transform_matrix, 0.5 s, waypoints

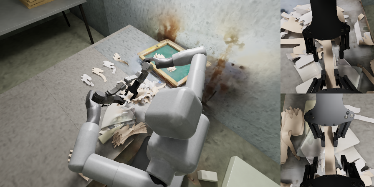R 387 -193 155, 22 71 -67, 95 -30 0, 51. L 401 -151 158, -21 -61 -77, -94 33 0, 19. Camera 48 234 1023, 27 -48 -84, -87 -49 0
right matrix: 0.202 0.954 0.222 0.387 0.640 -0.300 0.707 -0.193 0.741 -0.001 -0.671 0.155; gripper: 0.051
left matrix: -0.253 -0.944 -0.211 0.401 -0.724 0.330 -0.606 -0.151 0.641 -0.001 -0.767 0.158; gripper: 0.019

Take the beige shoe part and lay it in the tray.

right matrix: 0.201 0.954 0.223 0.387 0.640 -0.300 0.708 -0.192 0.742 0.001 -0.671 0.152; gripper: 0.000
left gripper: 0.000
